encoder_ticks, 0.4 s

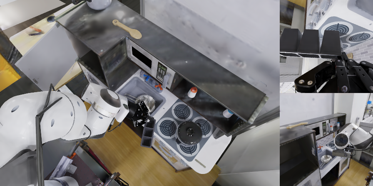R joints -18 7 21 -144 -91 134 143, 513 -101 120, 39 -68 -62, 88 47 4, 8. Camera 272 -244 952, 34 29 -89, 65 -76 0
1843,2133,2282,413,1007,3568,3669,8

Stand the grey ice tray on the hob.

1851,2265,2283,582,1071,3476,3598,0
